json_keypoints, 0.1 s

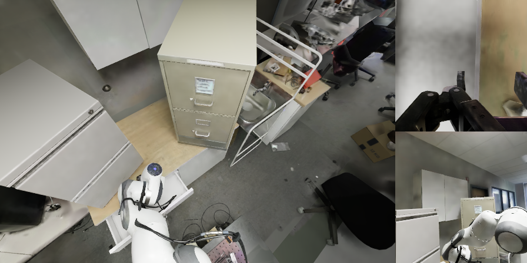R 639 152 126, 14 38 -91, 98 9 19, 55. Camera 284 -8 1178, 42 -28 -86, -55 -83 0
{"arm": {"points": [621.4, 106.8, 235.3, 602.3, 149.2, 118.5, 675.3, 155.7, 132.8]}}

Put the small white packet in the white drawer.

{"arm": {"points": [668.5, 108.0, 226.6, 643.8, 129.5, 105.4, 715.4, 144.3, 116.0]}}
